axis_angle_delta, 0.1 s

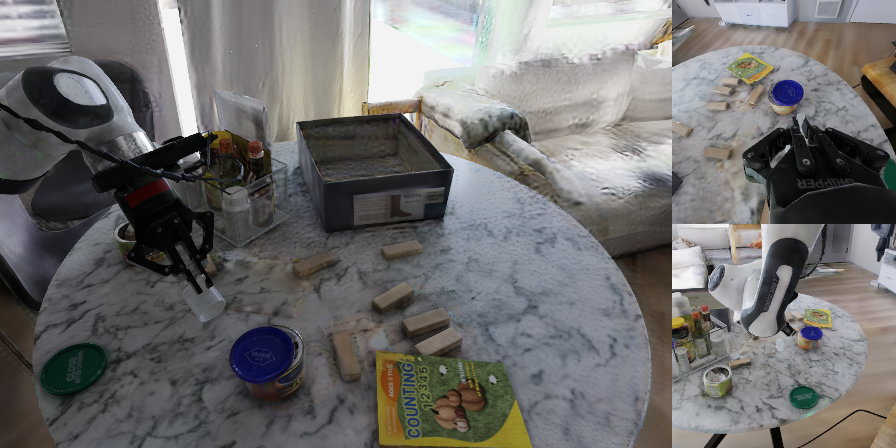R 509 -85 122, -8 -72 -69, -96 23 -14, 13. Camera 226 -512 566, 67 47 -58, 58 -81 1

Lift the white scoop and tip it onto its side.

position: -0.4 0.3 -1.2; rotation: -0.79 0.46 0.40 14.3; gripper: 0.0
